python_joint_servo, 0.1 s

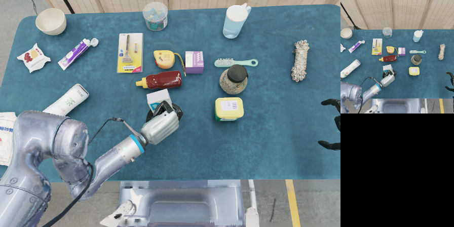R joints 7 -71 -4 -99 -82 91 -5, 311 -378 174, 37 54 -76, 89 2 45, 92, tips -33 76 127, -43 155 129, -41 81 83, -51 85 62, -65 76 51. L joints -82 -115 41 -85 42 104 81, 386 51 95, 82 12 -56, 24 -96 14, 57, tips -16 87 125, -6 135 146, 11 77 95, 23 85 78, 40 86 69. Camera 150 0 715, 33 4 -94, 1 -100 -4
right.servo_j([0.120, -1.234, -0.066, -1.724, -1.427, 1.582, -0.082])
right.gripper.move(0.092)
right.move_thumb(-0.033, 0.076, 0.127)
right.move_index(-0.043, 0.155, 0.129)
right.move_middle(-0.041, 0.081, 0.083)
right.move_ring(-0.051, 0.085, 0.062)
right.move_little(-0.065, 0.076, 0.051)
left.servo_j([-1.440, -2.009, 0.718, -1.477, 0.731, 1.809, 1.414])
left.gripper.move(0.057)
left.move_thumb(-0.016, 0.087, 0.125)
left.move_index(-0.006, 0.135, 0.146)
left.move_middle(0.011, 0.077, 0.095)
left.move_ring(0.023, 0.085, 0.078)
left.move_little(0.040, 0.086, 0.069)

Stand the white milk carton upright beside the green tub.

right.gripper.move(0.097)
left.servo_j([-1.378, -2.090, 0.834, -1.301, 0.762, 1.820, 1.537])
left.gripper.move(0.036)
